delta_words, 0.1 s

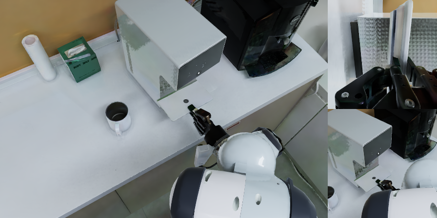R 97 909 485, -57 8 82, -2 -100 8, 11. Camera 1019, 0 88 47, 100 0 0

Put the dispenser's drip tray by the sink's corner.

R left 33 up 25 near 38 tipaway 3 cw 2 close 11
